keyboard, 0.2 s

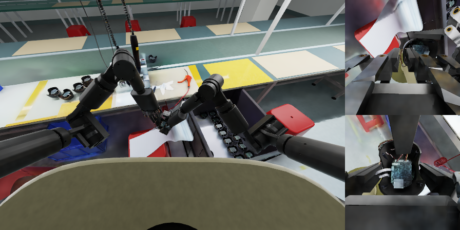R -48 561 341, -48 87 15, 29 0 96, 69. L -87 529 354, 21 98 -5, 95 -21 -22, 14. Base. Camera 645, 0 81 59, 100 0 0

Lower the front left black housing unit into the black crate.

R> x3 L> a14 r19 w8 q4
